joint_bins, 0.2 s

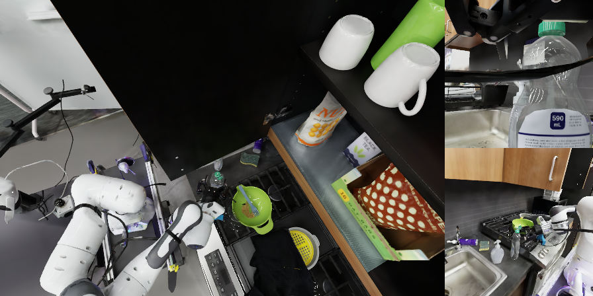R joints 56 -78 -124 -160 -10 163 -116, 399 8 317, 55 79 -27, 82 -57 1, 88. Camera 293 -342 1357, 17 42 -89, 93 -37 0

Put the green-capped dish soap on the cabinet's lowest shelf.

132 126 127 128 128 132 128 255
